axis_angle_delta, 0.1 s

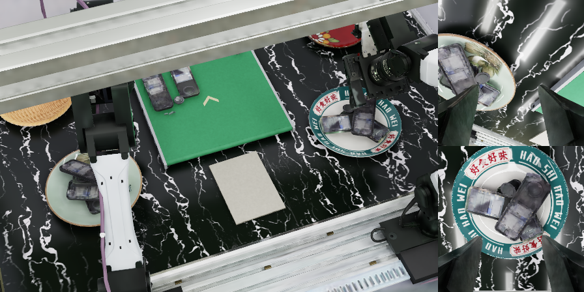R 267 -278 127, 56 0 -83, 1 -100 1, 64. L 430 249 102, 6 24 -97, 44 -88 -19, 68. Camera -522 323 1198, 57 -20 -80, -33 -94 0

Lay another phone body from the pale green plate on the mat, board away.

right position: 0.0 0.0 0.0; rotation: -0.13 -0.95 0.29 0.1
left position: -6.8 5.1 -1.0; rotation: -0.04 0.72 0.70 22.5; gripper: 6.8
